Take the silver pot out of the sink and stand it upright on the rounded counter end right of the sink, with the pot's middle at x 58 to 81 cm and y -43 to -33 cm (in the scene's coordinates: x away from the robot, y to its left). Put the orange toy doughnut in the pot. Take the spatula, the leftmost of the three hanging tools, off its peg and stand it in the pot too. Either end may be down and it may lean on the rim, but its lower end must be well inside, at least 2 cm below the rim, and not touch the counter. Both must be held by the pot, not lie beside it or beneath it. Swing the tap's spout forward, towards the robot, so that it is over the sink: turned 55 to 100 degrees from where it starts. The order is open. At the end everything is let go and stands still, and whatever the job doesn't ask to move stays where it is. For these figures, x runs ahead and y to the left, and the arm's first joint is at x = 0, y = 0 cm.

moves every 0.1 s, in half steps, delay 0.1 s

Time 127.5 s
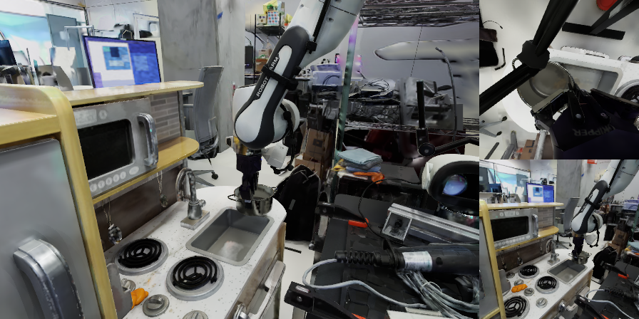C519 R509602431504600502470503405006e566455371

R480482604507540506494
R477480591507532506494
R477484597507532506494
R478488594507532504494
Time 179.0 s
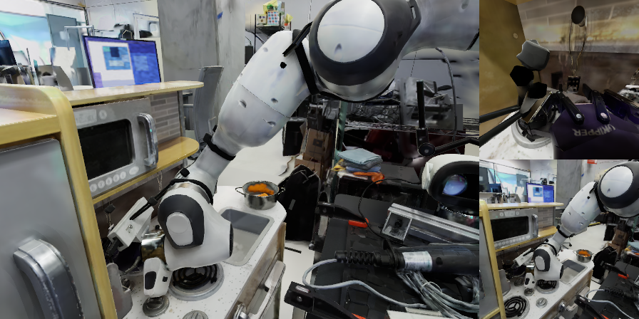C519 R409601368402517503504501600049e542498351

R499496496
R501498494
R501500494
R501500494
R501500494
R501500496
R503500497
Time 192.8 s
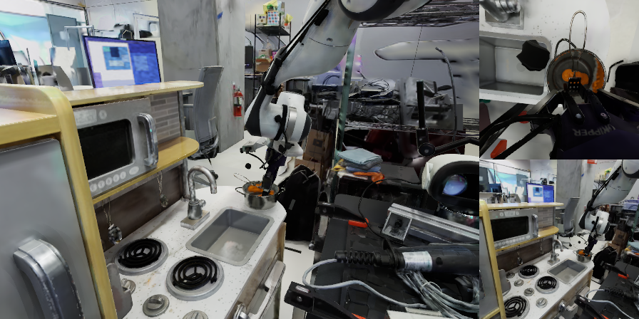C519 R523608460478598505532502595028e563468375

R493518513505500503490
R493514513505500503490
R493512513505500503490
R493512513505500503490
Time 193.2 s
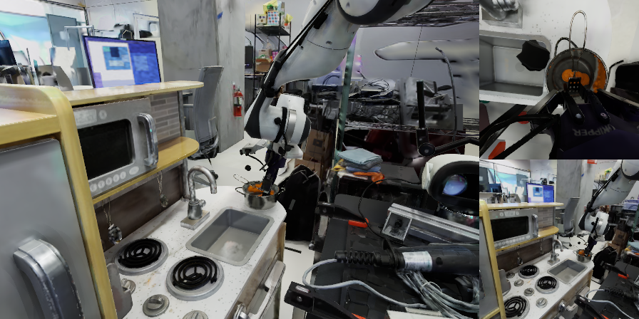C519 R523609460479598505532502595028e563469375

R493512511505500503490
R496510507
R497506503
hold
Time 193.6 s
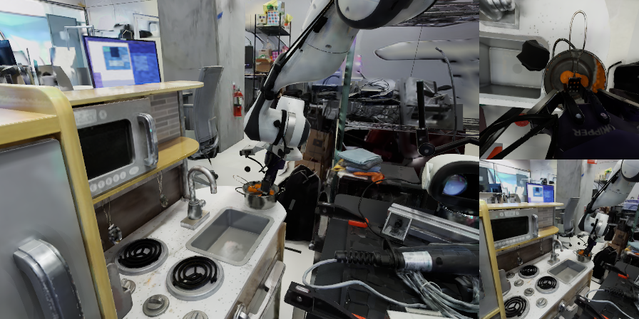C519 R522611462478597507532500595028e563470376

R498496501
R498496500
R500496498
hold
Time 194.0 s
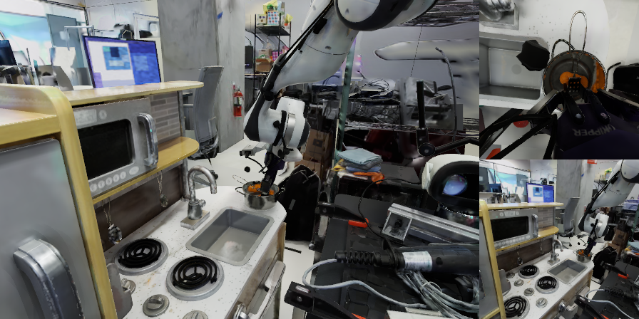C519 R522611462477597508532500595028e563471376

R501498496
R501498496
R501498496
R501498496
R501498496
R501498496500500500514
R501498496500500500512
R502498499500500500512
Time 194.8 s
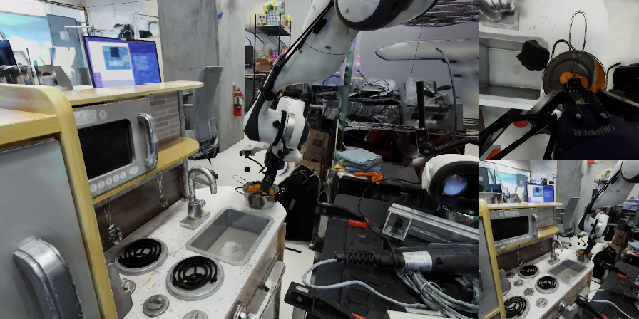C519 R522611462477597508532500595032e563471376

R502498499500500500505
R502498499
R502498499
R502498499
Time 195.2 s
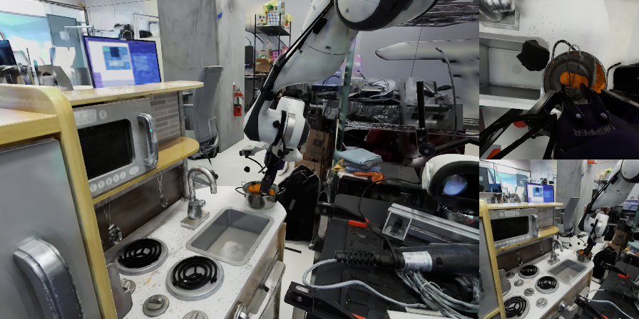C519 R522611462477597508532500595040e563471376

R503498497
R503498497
R503498497
hold
R512474493
R522454487
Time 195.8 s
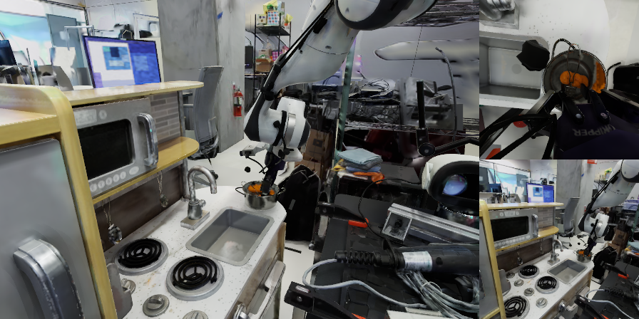C519 R522611462477597508532500595040e563470376

R533430477
R539412467
R543392445
R544378426
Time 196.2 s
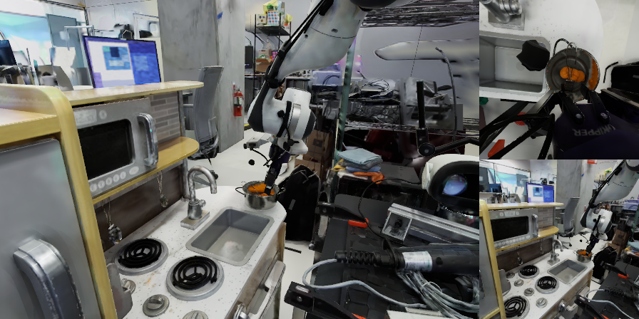C519 R526602460476597509532499595040e565461374

R544368410
R542364399e524356405
R534400422e514396421
R526438447
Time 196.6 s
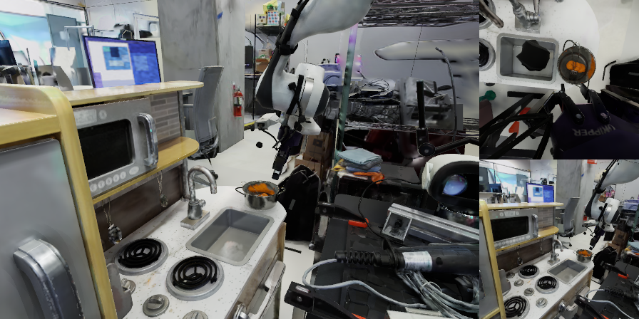C519 R530585450476597508531500595040e569444366

R518474471
R515496489
R512504501
R508502508
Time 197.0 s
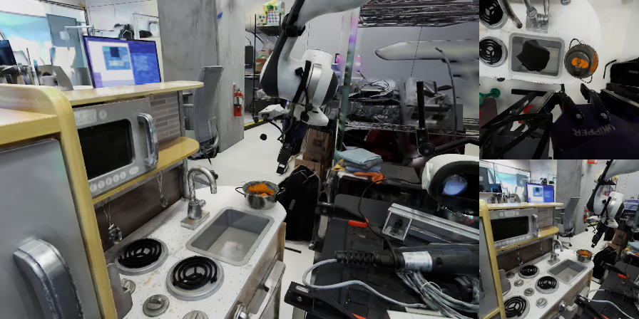C519 R533579444476597508531500595040e571436360

R502500509
R497502505
R495504503
R495504503
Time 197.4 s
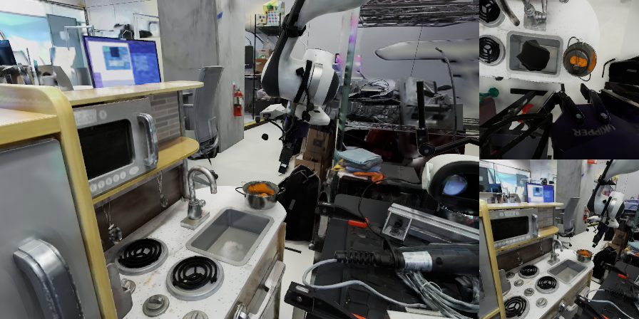C519 R534579445477597508532499595040e570436360

R497506503
R497504505
R496504507
R496502507
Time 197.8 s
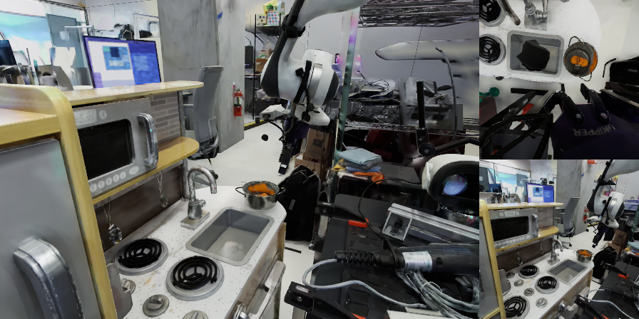C519 R534579444477597508531500595040e570436360

R497500505
hold
hold
hold
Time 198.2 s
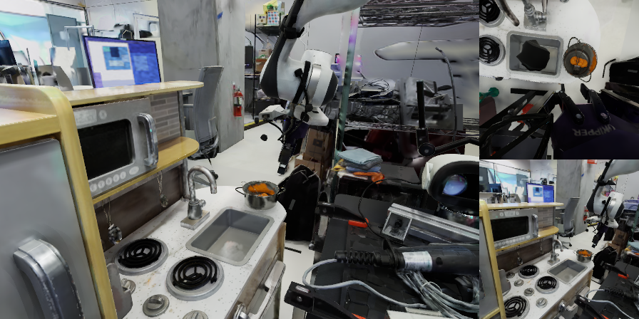C519 R533579445477597508531500595040e570437360

hold
hold
hold
hold
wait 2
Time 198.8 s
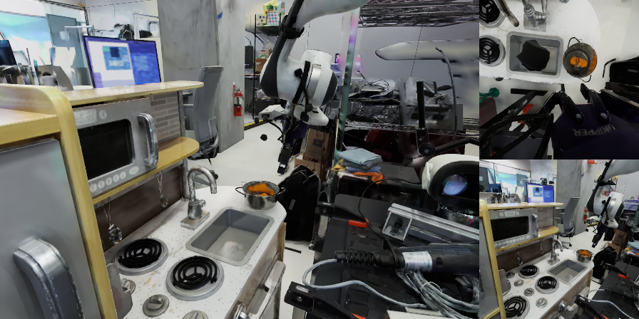C519 R533579445477597508532500595040e570437360

hold
hold
hold
hold
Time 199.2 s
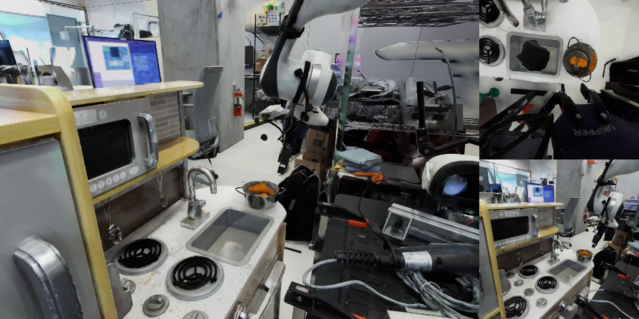C519 R533579445477597508532500595040e570437360

hold
hold
hold
hold
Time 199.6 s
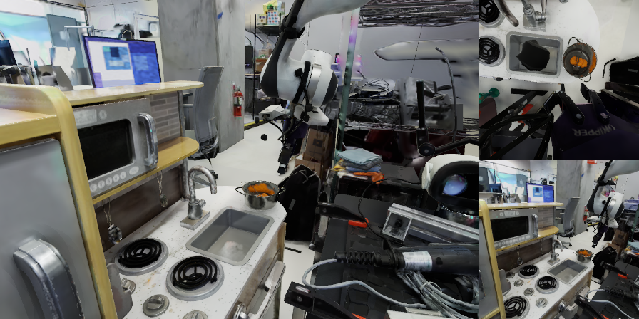C519 R533579445477597508532500595040e570437360

done
